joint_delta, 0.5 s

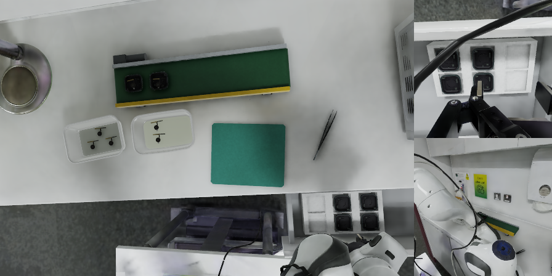R joints -10 10 -48 -137 20 141 -76, 272 -419 -12, 7 3 -100, -4 100 3, 68. Camera 549 -210 917, -1 17 -99, 0 -99 -17

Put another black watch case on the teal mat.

R391713638578667579376500
